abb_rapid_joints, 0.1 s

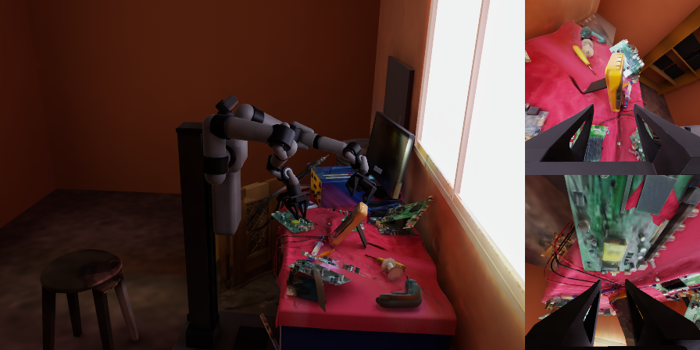R joints -91 12 -106 -123 -6 65 -59, 335 6 56, 28 -28 -92, 69 72 0, 36. L joints -56 29 -47 -70 51 36 -69, 568 8 151, -14 -90 -42, -84 -12 53, 62. Torso joints 569. Base. Camera 417 -1750 876, -13 93 -34, 99 14 0
T_ROB_R: MoveAbsJ [-90.7,11.9,-106.3,-123.2,-6.4,64.5,-59.1], vmax, fine, tool0;
T_ROB_R: g_MoveTo 35.9;
T_ROB_L: MoveAbsJ [-56.2,29.2,-46.9,-70.0,50.5,35.6,-69.5], vmax, fine, tool0;
T_ROB_L: g_MoveTo 61.8;
Set_torso [569.1];
Set_base [0.0,0.0,0.0];

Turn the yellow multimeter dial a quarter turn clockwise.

T_ROB_R: MoveAbsJ [-96.1,14.1,-110.0,-124.9,-10.2,60.2,-57.1], vmax, fine, tool0;
T_ROB_R: g_MoveTo 32.3;
T_ROB_L: MoveAbsJ [-53.1,26.4,-44.8,-66.8,50.7,32.1,-71.7], vmax, fine, tool0;
T_ROB_L: g_MoveTo 63.4;
Set_base [-0.2,0.0,0.0];
